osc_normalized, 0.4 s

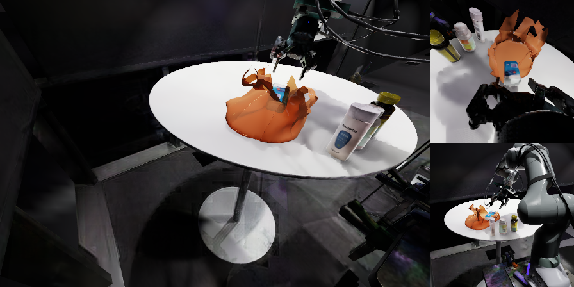R 630 29 93, -30 58 -76, 78 60 15, 81. Camera 289 524 253, 64 -44 -62, -54 -84 4

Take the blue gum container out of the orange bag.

[-0.080, 0.150, -0.212, 0.003, -0.007, 0.037, -0.83]
